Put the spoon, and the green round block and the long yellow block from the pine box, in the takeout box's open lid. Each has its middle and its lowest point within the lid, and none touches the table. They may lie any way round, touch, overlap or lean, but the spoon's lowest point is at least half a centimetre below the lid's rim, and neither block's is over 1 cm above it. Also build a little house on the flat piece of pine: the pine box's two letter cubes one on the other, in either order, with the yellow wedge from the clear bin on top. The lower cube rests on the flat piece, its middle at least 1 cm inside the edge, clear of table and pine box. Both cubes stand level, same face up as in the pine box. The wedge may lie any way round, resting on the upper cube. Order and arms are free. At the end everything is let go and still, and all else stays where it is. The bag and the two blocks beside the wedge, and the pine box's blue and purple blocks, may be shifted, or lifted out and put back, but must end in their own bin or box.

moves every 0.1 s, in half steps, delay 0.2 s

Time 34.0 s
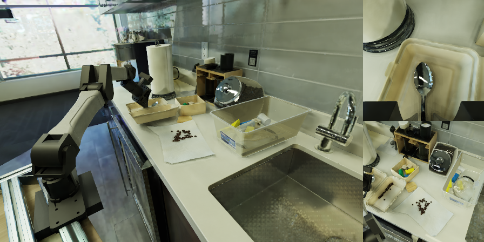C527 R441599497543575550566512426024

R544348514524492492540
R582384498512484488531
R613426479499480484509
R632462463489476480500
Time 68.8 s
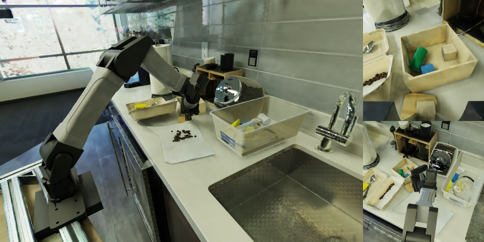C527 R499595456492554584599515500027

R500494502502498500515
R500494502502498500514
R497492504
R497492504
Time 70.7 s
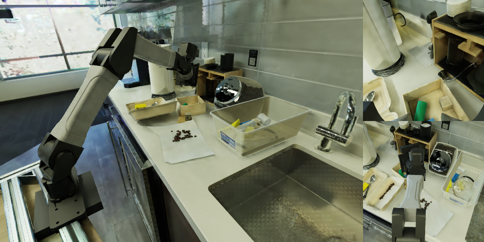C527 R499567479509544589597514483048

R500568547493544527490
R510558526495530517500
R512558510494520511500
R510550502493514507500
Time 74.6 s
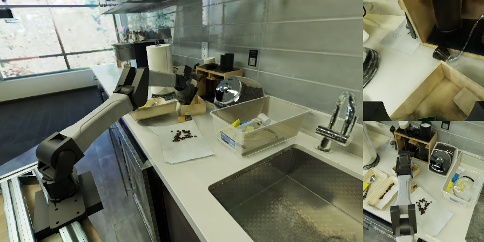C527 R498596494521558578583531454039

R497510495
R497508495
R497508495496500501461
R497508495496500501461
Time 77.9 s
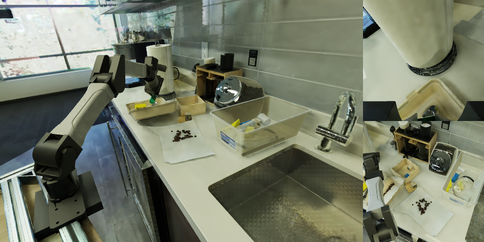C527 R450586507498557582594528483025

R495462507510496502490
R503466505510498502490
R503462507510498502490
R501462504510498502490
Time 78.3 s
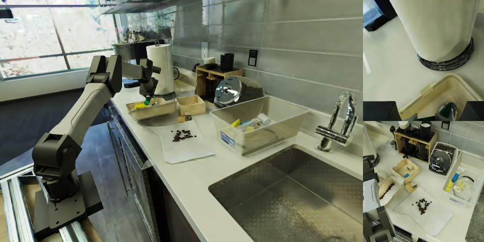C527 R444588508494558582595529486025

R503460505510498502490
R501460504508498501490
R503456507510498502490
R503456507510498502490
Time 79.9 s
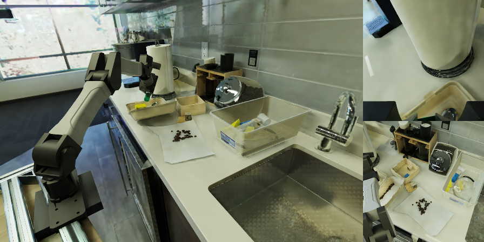C527 R444582509493554584595530489025

R500508500
R500508500
R500506500
R500508500
R500508500
R500508500
R500506500
R498520498496500499490
R498530498
R497548495492500501490
R497564493489500502490
R495570491489498502490
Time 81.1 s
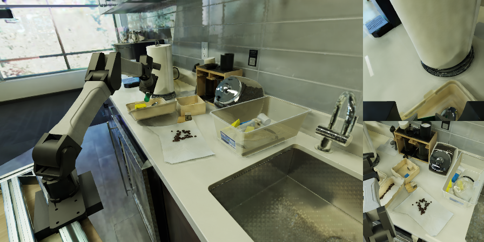C527 R444583509493554584595530489025

R495576491487498504490
R495568491489500502490
R497560493491500503490
R497548493492500501490
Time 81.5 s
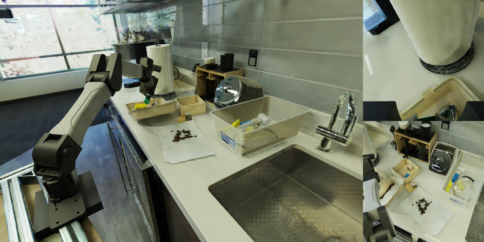C527 R444587508493556583595530488025

R497546493494500501490
R497546493494500501490
R497546493492500501490
R495544491491498503490
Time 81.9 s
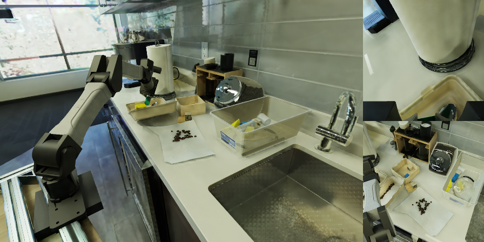C527 R444588508493556583595530488025

R497542493491498503490
R497538493494498501490
R498524498
hold
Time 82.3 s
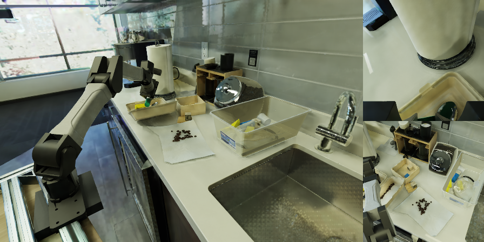C527 R444592507492558581594530487025

R500496502
R500496502
R502496502
R502496502
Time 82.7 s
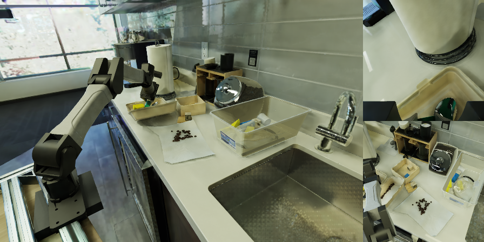C527 R444594507492559581594531487025

R500496502
R500496502
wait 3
R500498500500500500518
R500498500500500500518
R500498500500500500517
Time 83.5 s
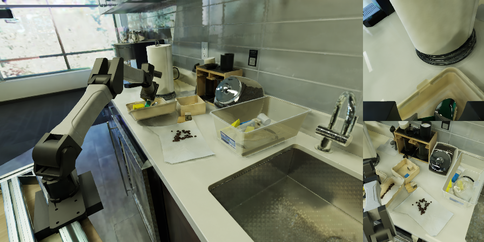C527 R444594507492558581594530487026

hold
hold
hold
R501476504504500501500
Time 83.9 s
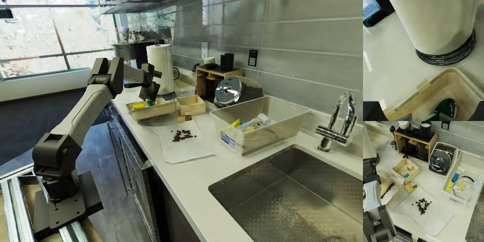C527 R444594507492558581594530487043

R501452506506500499500
R504408513515502496500
R505362517521502495500
R526340517526510492500
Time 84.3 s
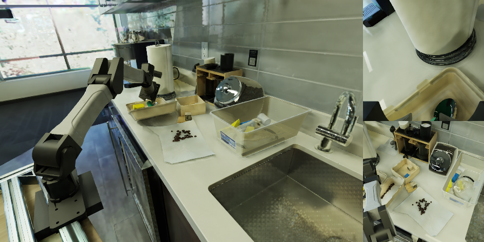C527 R444594507492558581594530487043

R544324516528518491500
R578350509524534488500
R605392502518548489500
R634442486510562490500
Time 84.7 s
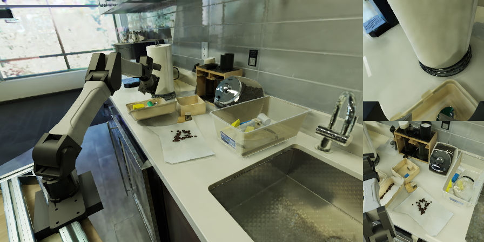C527 R446581509496553585595528487043

R650472475506570491500
R654482463506574491500
R652494453505576493500
R644502441503578494500
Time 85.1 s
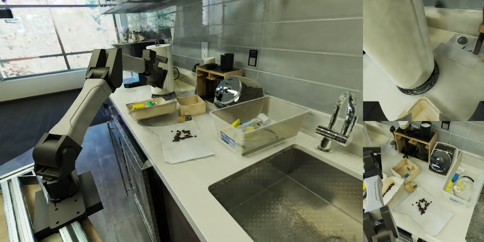C527 R464574509523547585590523463043

R639502434503578492500
R636502428506578491500
R633512421506576491500
R627520410506576491500
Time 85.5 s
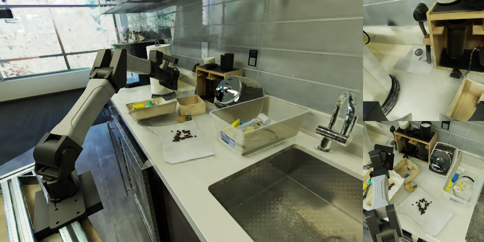C527 R485574502554543572573519434043

R622524405506576491500
R596548425501562492494
R575562450501548494494
R548574482500530498500
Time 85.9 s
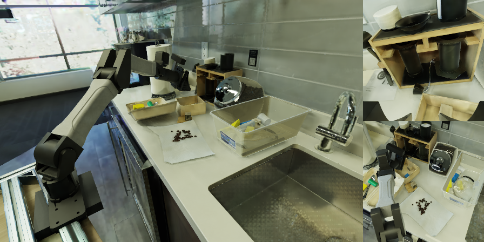C527 R503573492579536550547518413040

R530566503502518500500
R520542512504510501500
R516522513506508499500
R512512510506506499500
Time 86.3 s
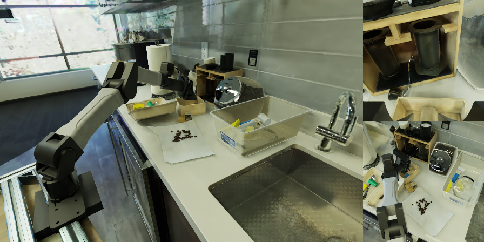C527 R510586489586536537534515407037

R511512508506504499500
R508514503
R506516501
R506510499
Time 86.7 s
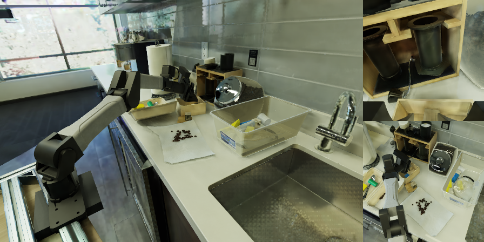C527 R512588491587534537533516407037

R504506499
R505502497
R505502497
R505504497
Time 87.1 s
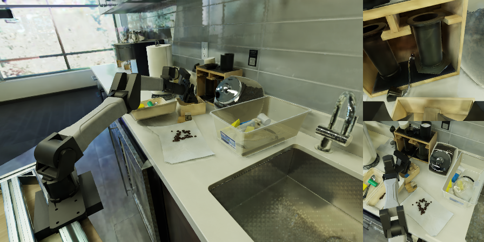C527 R512590491587534537533516407037

R505504497
R504504499
R505502497
R504502499
R505504497
R504502499
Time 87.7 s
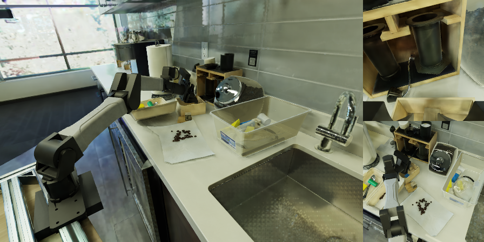C527 R512590491587534536532517407037

R502502498
hold
hold
hold
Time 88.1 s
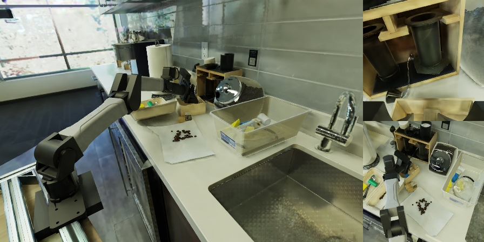C527 R512590491587534536532518407037

R500506498498500502500
R500512498
R501524496498502502500
R501532494496504501500
R501530492
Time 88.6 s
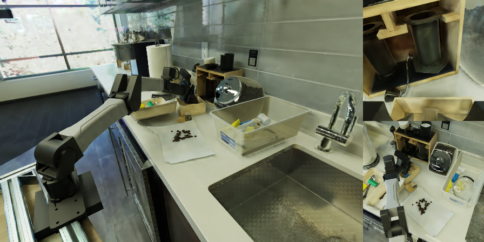C527 R512591491587535535531517407037

R499526494
R499518496
R497514495
R497514495
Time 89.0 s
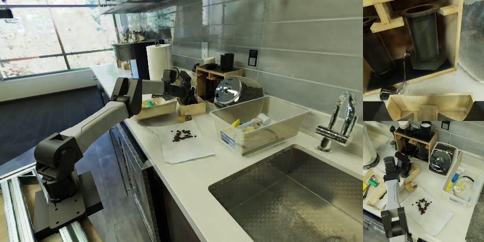C527 R513594490587535534530516406037

R497514495
R498506498
hold
hold
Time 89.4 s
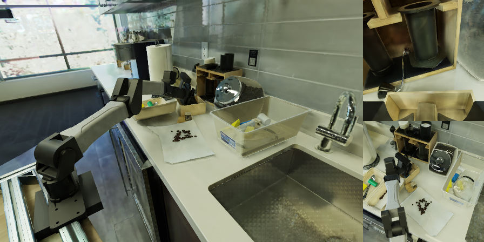C527 R513595490587536533530515406037

hold
R500494500
R500488502
R500486502
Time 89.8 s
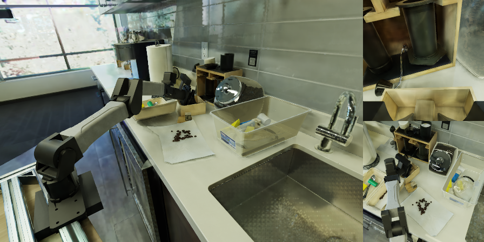C527 R512597489587536533530514406037

R501480504
R501480504
R501480504
R501480504
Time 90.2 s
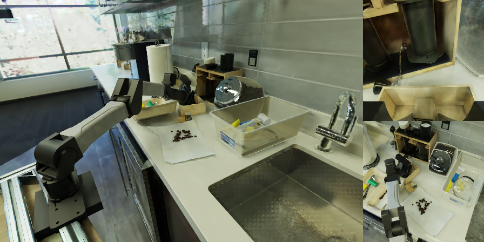C527 R512598489587537533529514405037

R501480504
R501480504
R501482504
R501482504
R499486504
R500488502
R500492502
hold
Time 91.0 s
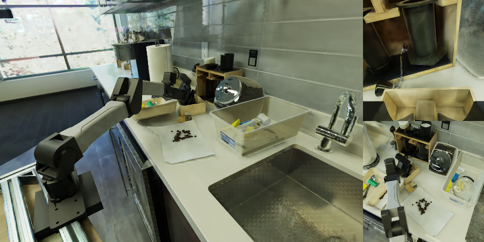C527 R512597489587536533530515406037

R500506500
R498512500
R498510500
R498514500
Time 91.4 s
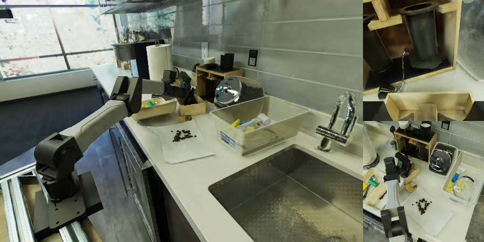C527 R513595490587535533530515406037

R498518498
R498518498
R496520497
R497522495495500503500
R497520495
R496518497
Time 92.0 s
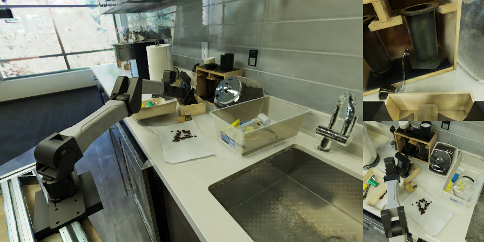C527 R513595490588535533530516406037

R498516500
R498516500
R498514500
R498516498
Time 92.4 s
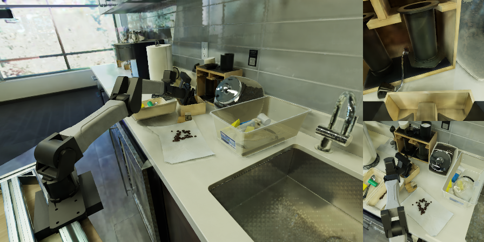C527 R512595490587536533529516406037

R498524498
R497526495
R498524498
R497524495
